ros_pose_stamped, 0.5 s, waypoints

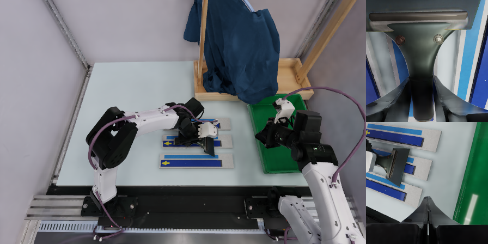R 227 -248 172, 70 40 -59, 28 -91 -29, 0. L 267 4 32, 1 -37 -93, -100 1 -1, 28. Camera -126 11 858, 51 2 -86, 1 -100 -2
right_pose: {position: {x: 0.2265, y: -0.2476, z: 0.1717}, orientation: {x: -0.890, y: -0.069, z: -0.407, w: 0.194}}
right_gripper: {position: 0.0000}
left_pose: {position: {x: 0.2672, y: 0.0044, z: 0.0324}, orientation: {x: 0.692, y: -0.697, z: 0.138, w: 0.131}}
left_gripper: {position: 0.0282}

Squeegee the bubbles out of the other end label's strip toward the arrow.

right_pose: {position: {x: 0.2265, y: -0.2456, z: 0.1697}, orientation: {x: -0.889, y: -0.067, z: -0.410, w: 0.193}}
left_pose: {position: {x: 0.2672, y: 0.0044, z: 0.0344}, orientation: {x: 0.691, y: -0.697, z: 0.140, w: 0.132}}
left_gripper: {position: 0.0660}
